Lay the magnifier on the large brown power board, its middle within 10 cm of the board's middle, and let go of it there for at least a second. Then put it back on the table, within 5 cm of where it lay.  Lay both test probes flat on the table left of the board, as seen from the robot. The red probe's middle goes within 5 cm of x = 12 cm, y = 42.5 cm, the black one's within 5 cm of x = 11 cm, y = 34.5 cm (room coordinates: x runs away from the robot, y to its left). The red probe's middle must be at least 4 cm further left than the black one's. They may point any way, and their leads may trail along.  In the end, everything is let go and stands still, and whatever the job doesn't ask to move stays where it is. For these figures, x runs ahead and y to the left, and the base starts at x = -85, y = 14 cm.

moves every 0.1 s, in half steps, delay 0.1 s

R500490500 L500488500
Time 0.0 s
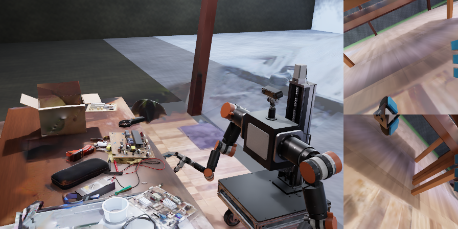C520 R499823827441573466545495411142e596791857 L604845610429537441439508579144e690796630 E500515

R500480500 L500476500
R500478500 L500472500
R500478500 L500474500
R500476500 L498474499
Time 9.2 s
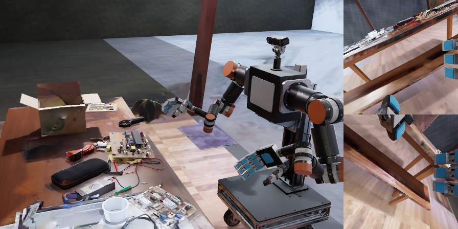C520 R499711827441573466545495411087e590708869 L604714610429537441439508579123e682708606 E500515

R500474500e497486503 L499468502e486480493
R500476500 L497470501e498472493
R502476501e497486503 L502472501e493480491
R500478500 L500476500
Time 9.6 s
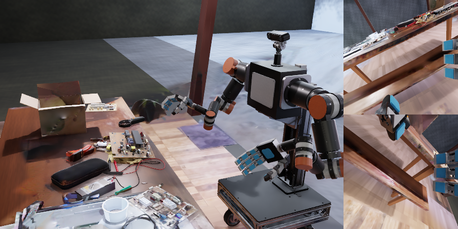C520 R499706827441573466545495411087e590702869 L604708610429537441439508579123e681701607 E500515

R500474500e495484502 L499470502e488480491
R500476500 L499470502e500472494
R500474500e500468500 L502468501e509466493
R500474500e495484502 L500470500e492478486
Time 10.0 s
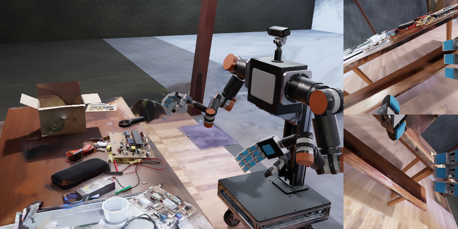C520 R499701827441573466545495411087e591696869 L604703610429537441439508579123e681696608 E500515

R500476500 L500472500
R501472498e497484503 L502468501e486478491
R500478500 L497474501e505474493
R500488500e499486502 L499484502e505484491
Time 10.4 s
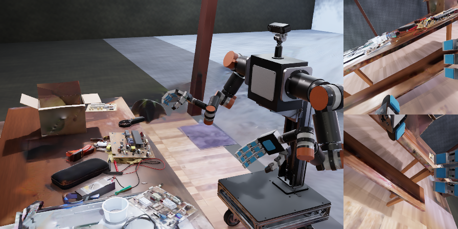C520 R499696827441573466545495411087e591692869 L604697610429537441439508579123e680691608 E500515

L500496500
hold
hold
E500624
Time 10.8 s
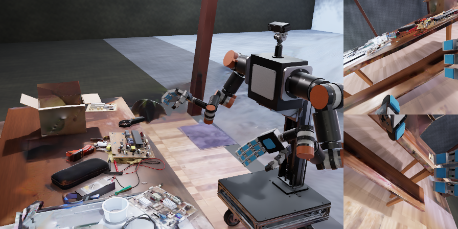C520 R499695827441573466545495411087e590691869 L604696610429537441439508579123e680690607 E500518

E500624
E500581
E500522
hold
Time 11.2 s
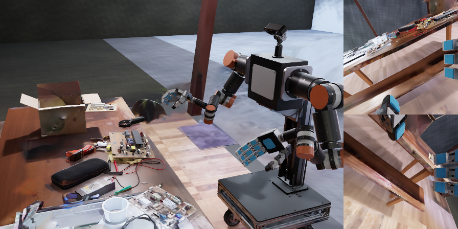C520 R499695827441573466545495411087e590691869 L604696610429537441439508579123e680690607 E500540

hold
L497500501502498501500e497500501
L490498503507494498500e495498502
L480498503512488496500e487496501
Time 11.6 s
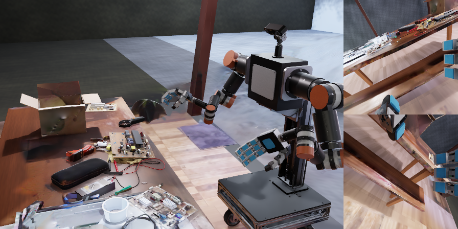C520 R499695827441573466545495411087e590691869 L603696610429538440438507578123e680690608 E500540

L467498507519482494500e481496506
L461498513526478493500e476496508
L453496517530474490500e471494508
L447496521535472486500e467490509
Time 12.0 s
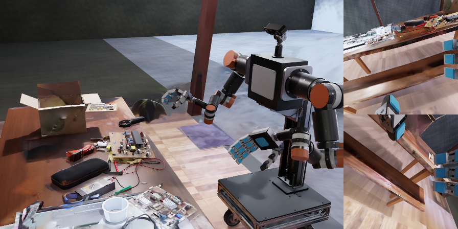C520 R499695827441573466545495411087e590691869 L596695612442552438427498568124e676689609 E500540

L440494529540470485500e464490510
L435492535543468482500e463488512
L434492544544468480500e459486512
L430488550545468478500e458484514
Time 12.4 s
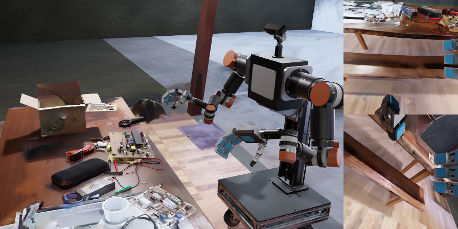C520 R499695827441573466545495411087e590691868 L584694619465577447412492546124e668686611 E500540

L427486558548470475500e456480515
L427484562548470475500e456478515
L426480566546470475500e458478516
L427478569543472476500e458476516
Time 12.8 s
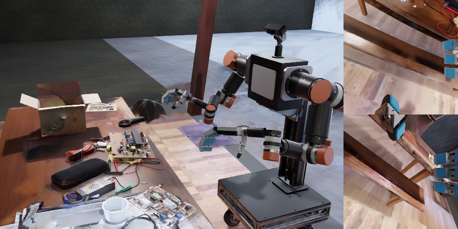C520 R499695827441573466545495411087e590691868 L568692631493596474402498520124e659683614 E500540

L426476570541474477500e460474515
L429474569541474477500e461472513
L432474566538474478500e463472514
L434476561532476482500e465472514
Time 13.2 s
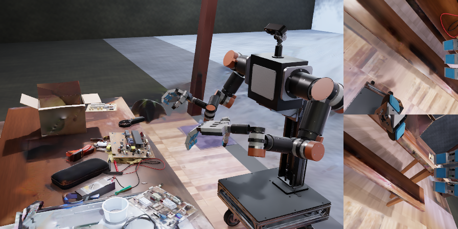C520 R499695827441573466545495411087e590691868 L552687646513599508401513501124e650677617 E500540

L438476556529480485500e467472513
L443476549526480486500e470472512
L450478543521482489500e475474510
L456480537518486492500e478476509
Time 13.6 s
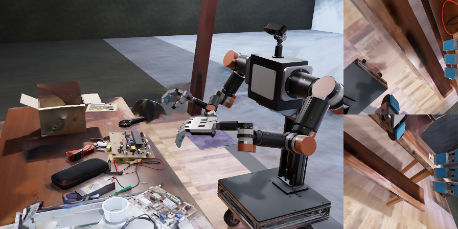C520 R499695827441573466545495411087e590691869 L539682658521592532404526489124e644672620 E500540

L463484531515486493500e482480508
L469486525512488496500e486486508
L478490518507494498500e490488505
L488494508504496500500e494492504
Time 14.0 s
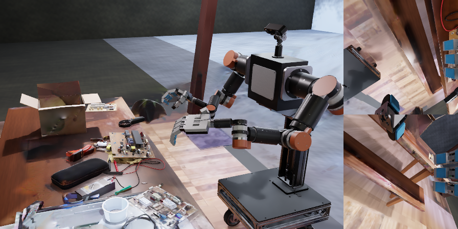C520 R499695827441573466545495411087e590691869 L532679664522587544407532483124e640668621 E500540

L495496502e497498501
hold
hold
hold
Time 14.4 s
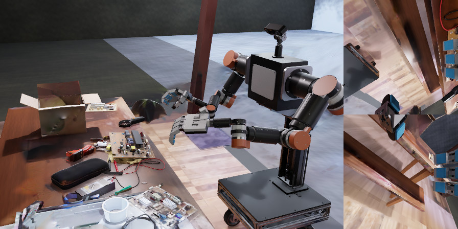C520 R499695827441573466545495411087e590691868 L531678665521587545407532483124e640667621 E500540

hold
Re500500500
R499500497502500494500e499500497
R498502493504502489500e495498492
R499502487506502485500e490498486
R498500482507500481500e492498482
R500498478508498478500e491498479
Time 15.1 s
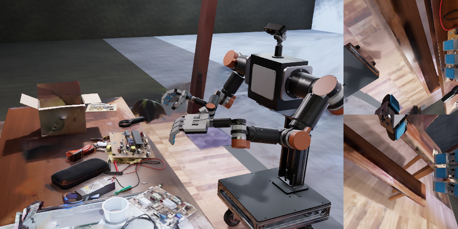C520 R499696826448580471543495410087e589691866 L531678664521587545407532483124e640667621 E500540

R503498475509498476500e488498476
R506496472512496474500e486496474
R507492471512492473500e486496474
R509488469512490474500e485496471
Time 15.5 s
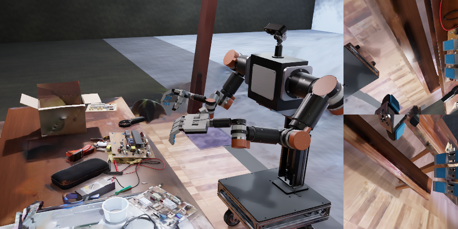C520 R500697821467592478544495411087e586690861 L531678664521587545407532483124e640667621 E500540

R512484468514490475500e485494471
R514480469515488478500e485494471
R513478471514484480500e488494474
R514478473515484482500e489494477
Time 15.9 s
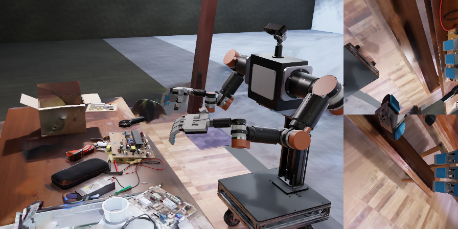C520 R503694815487598488551496414087e583689855 L531678664521587545407532483124e640667621 E500540

R513476477514486486500e489494477
R511476481511486489500e491494479
R508480484509488493500e493494485
R506486489507492494500e494496487
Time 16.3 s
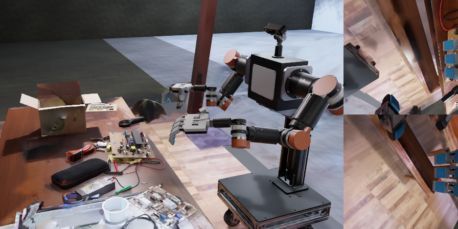C520 R505689810498600498560499420088e582688851 L531678664521587545407532483124e640667621 E500540

R503490493503496497500e496498492
R501494496e499498497
hold
hold
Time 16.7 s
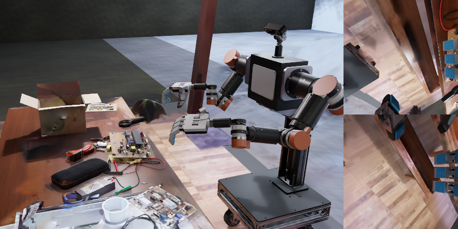C520 R506688809500600500562500422088e581687849 L531678664521587545407532483124e640667621 E500540

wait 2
B505500500
B510500500
B515499500
B519499500
B520499500
B521499500
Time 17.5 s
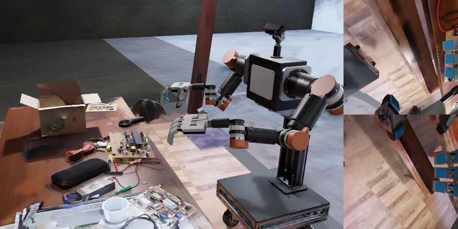C520 R503687808500600500562500422088e578687848 L528678663521587545407532483124e637667620 E500540

B521499501
B521499501
B521499501
B521499501
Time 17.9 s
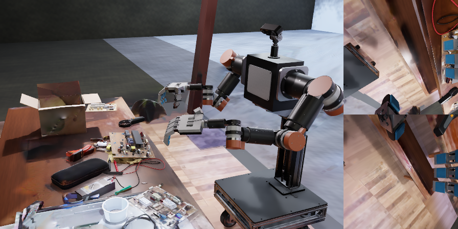C520 R499687806500600500562500422088e573687847 L523678662521587545407532482124e633667618 E500540

B521498501
B520498501
B520498500
B520498500
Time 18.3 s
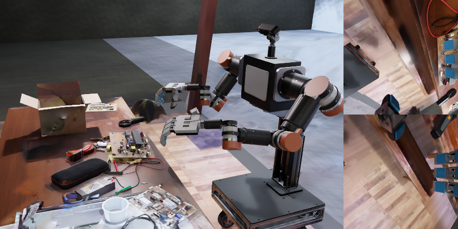C520 R494687804500600500562500422088e569687845 L519678660521587545407532482124e628667617 E500540

B521498501
B521498501
B521498501
B521498501
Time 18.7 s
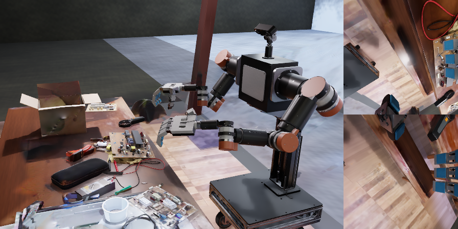C520 R489687803500600500563500422088e564687843 L514678658521587545407532482124e624667615 E500540

B521498501
B521498501
B521498501
B520498501
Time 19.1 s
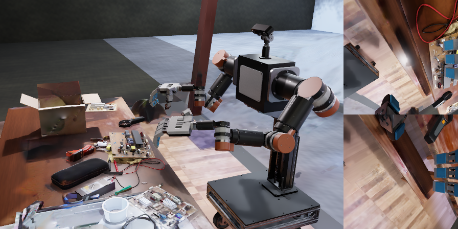C520 R485687801500600500563500422088e559687841 L510678656521587545407532482124e619667613 E500540

B520498500
B520498500
B521498501
B521498501
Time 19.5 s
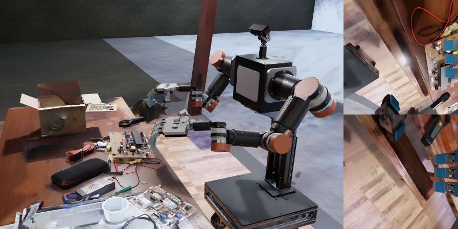C520 R480687799500600500563500422088e555687840 L505678655521587545407532482124e615667612 E500540

B521498501
B521498501
B521498501
B521498501
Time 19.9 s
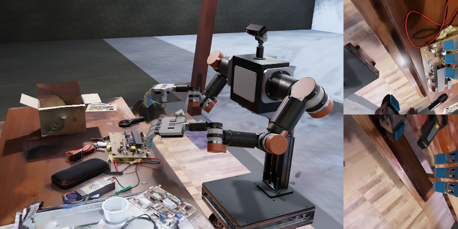C520 R475687797500600500563500422088e550687838 L501678653521587545407532482124e610667610 E500540

B521498500
B520498500
B520498501
B520498501
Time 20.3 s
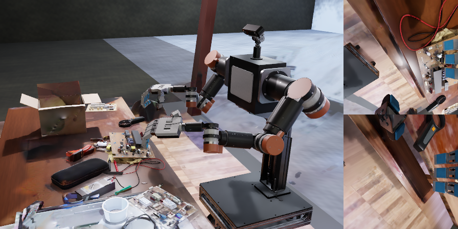C520 R470687796500600500563500422088e545687836 L496678651521587545407532482124e605667609 E500540

B521498501
B521498501
B521498501
B521498501
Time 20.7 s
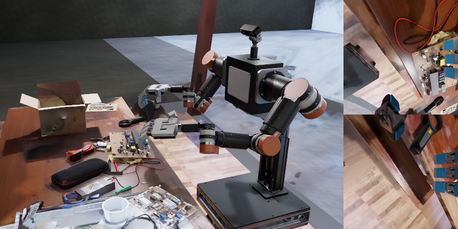C520 R466687794500600500563500422088e540687835 L492678649521587545407532482124e601667607 E500540

B521498501
B521499501
B521499500
B520498500
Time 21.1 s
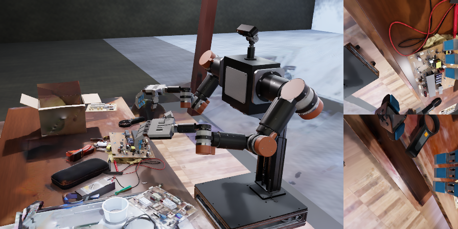C520 R461687792500600500563500422088e535687833 L487678647521587545407532482124e596667605 E500540

B520498501
B520498501
B521498501
B521498501
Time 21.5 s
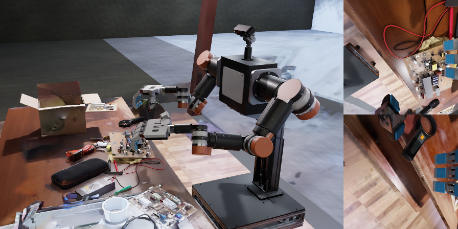C520 R456687790500600500563500422088e531687831 L482678646521587545407532482124e592667604 E500540

B521498501
B521498501
B521498501
B521498501
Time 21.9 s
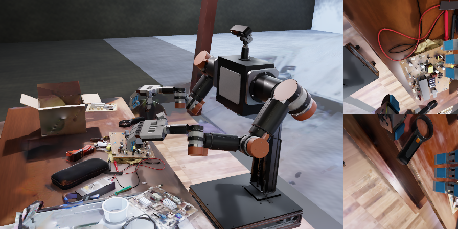C520 R452687788500600500563500422088e526687829 L478678644521587545407532482124e587667602 E500540

B521498501
B520498501
B520498501
B520498500
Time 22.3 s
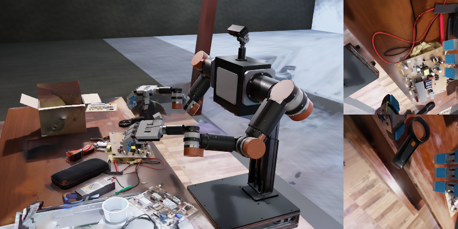C520 R447687786500600500563500423088e521687828 L473678642521587546407532481124e583667600 E500540

B521498500
B521498501
B521498501
B521498501
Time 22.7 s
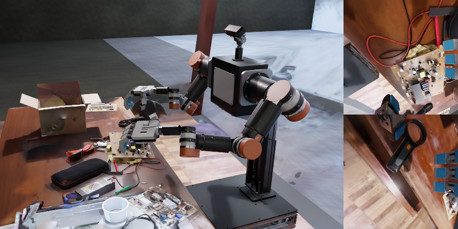C520 R442687785500600500563500423088e517687826 L469678640521587546407532481124e578667598 E500540

B521499500
B521499501
B520498501
B520498501
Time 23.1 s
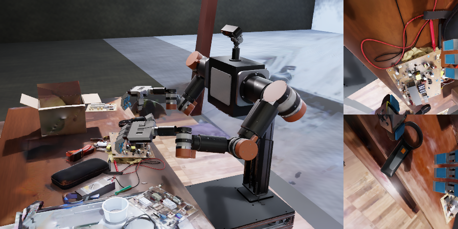C520 R438687783500600500563500423088e512687824 L464678639521587546407532481124e574667597 E500540

B520498501
B521498501
B521498501
B521498501
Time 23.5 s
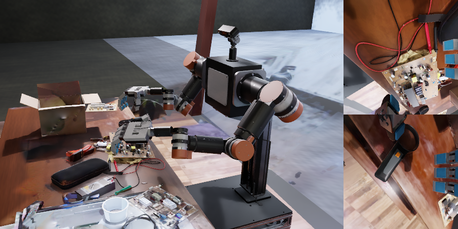C520 R433687781500600500563500423088e507687822 L460678637521587546407532481124e569667595 E500540

B516499500
B511499500
B506499500
hold
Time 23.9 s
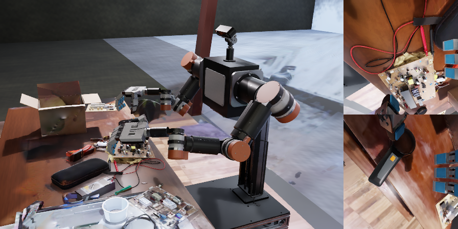C520 R429687780500600500563500423088e504687821 L456678635521587546407532481124e566667594 E500540

hold
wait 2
R507510503
R514518503
R517520505
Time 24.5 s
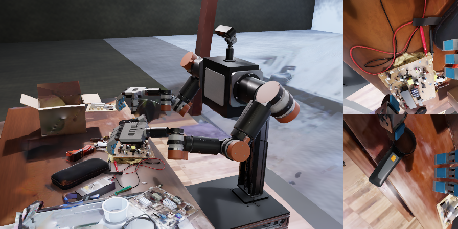C520 R430689780500600500563500423088e504688822 L456678635521587546407532481124e566667594 E500540

R519520505501498498500
R518522503
R518522503
R514514503
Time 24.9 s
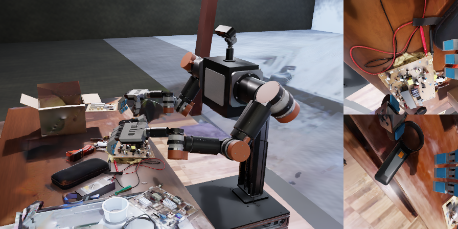C520 R434693780500600500564500423088e508690824 L456678635521587546407532481124e566667594 E500540

R507516503
R504524501
R506528502
R506528502
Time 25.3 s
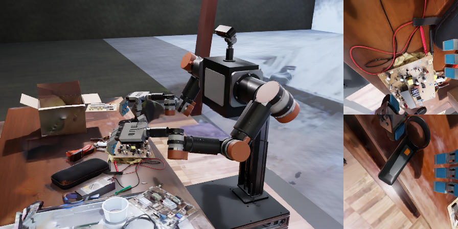C520 R435698781500600500564500423088e510691826 L456678635521587546407532481124e566667594 E500540

R506528502
R504518501
R502514501
R500518500
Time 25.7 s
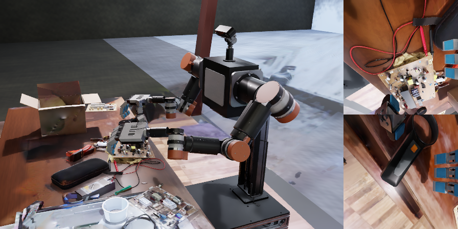C520 R436702781500600500564500423088e513692828 L456678635521587546407532481124e566667594 E500540

R500518500
R500516500
R500508500500498500460
R501502503500498500460
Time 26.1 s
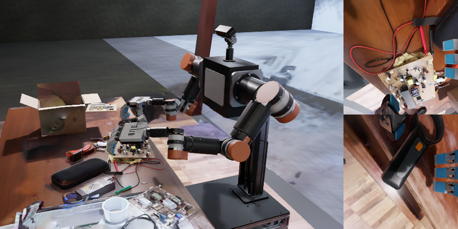C520 R436706781500600500564500423064e514693829 L456678635521587546407532481124e566667594 E500540

R499500502500500500483
R500500500500500500476
hold
hold
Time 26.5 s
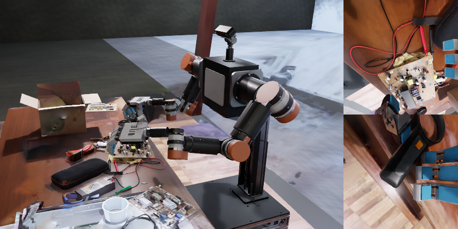C520 R436706781500600500565500424023e514693829 L456678635521587546407532481124e565667594 E500540

hold
hold
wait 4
R500492500
R500484500
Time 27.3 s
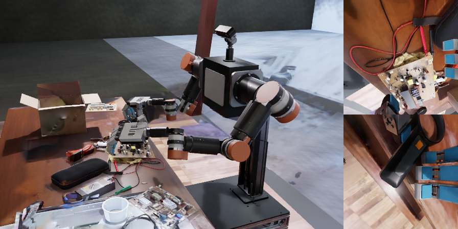C520 R436706781500600500565500424024e514693829 L456678635521587546407532481124e565667594 E500540

R498476499
R498472499
R501470498
R501470498
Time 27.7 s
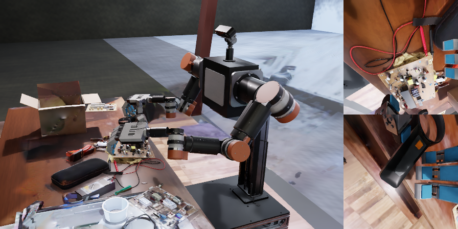C520 R436701781500600500565500424024e512692828 L456678635521587546407532481124e565667594 E500540

R498482499
R498482499
R500474500
R501470498
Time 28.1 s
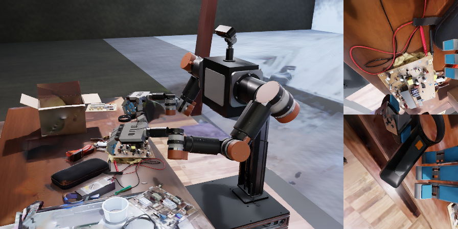C520 R436696781501600500565500424024e510691826 L456678635521587546407532481124e566667594 E500540

R499470497
R498470499
R500480500
R501480498
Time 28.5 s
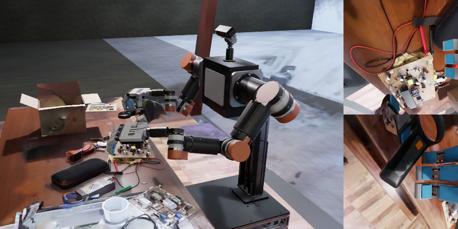C520 R436690781500600500565500424024e508690824 L456678635521587546407532481124e565667594 E500540

R498474499
R498472499
R500472500e498498478
R501470498e498496478
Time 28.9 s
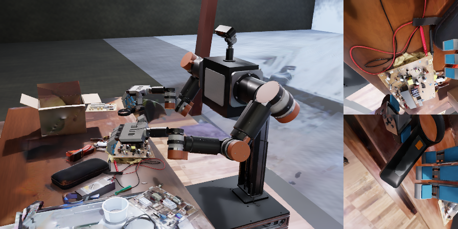C520 R436685781500600501565500424024e506689822 L456678635521587546407532481124e565667594 E500540

R499480497
R498492499
hold
hold
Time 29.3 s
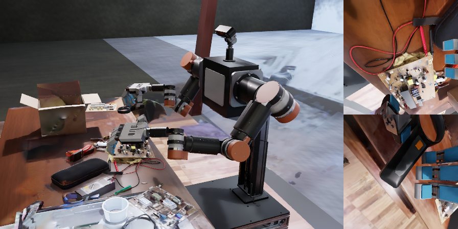C520 R436682781500600500565500424024e505688819 L456678635521587546407532481124e565667594 E500540

hold
R497496481501496503500e498498495
R490492434502482507500e495494485
R485490374502462512500e492490477
R493492325503448514500e488486470
R512500299504440512500e486482464
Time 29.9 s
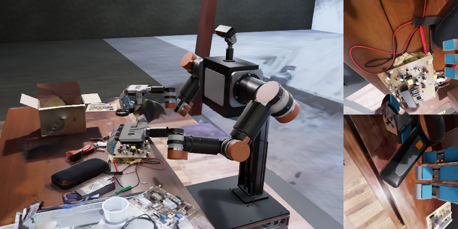C520 R434681761494600500579505439024e504687816 L456678635521587546407532481124e565667594 E500540

R536510293503436510500e485480462
R554518307503438508500e489480463
R562524337505446504500e490482466
R556524380504460500500e492484471
